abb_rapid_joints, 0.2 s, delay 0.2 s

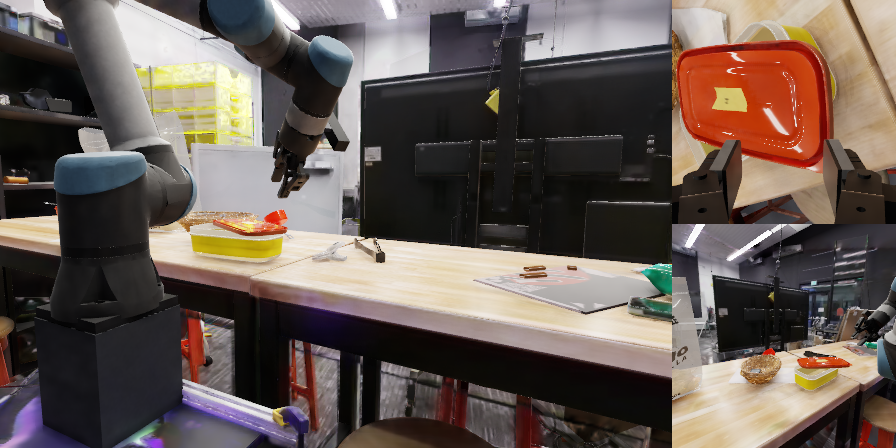R joints -249 -109 132 -83 -57 -45, 322 -96 190, 36 59 -73, -40 -61 -69, 40. Camera -383 -571 211, 89 44 -12, 44 -90 1
MoveAbsJ [-249.3,-109.0,132.1,-82.9,-57.3,-45.5], vmax, fine, tool0;
g_MoveTo 39.9;

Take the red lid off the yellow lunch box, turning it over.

MoveAbsJ [-254.9,-99.1,132.7,-79.9,-54.3,-58.7], vmax, fine, tool0;
g_MoveTo 39.8;
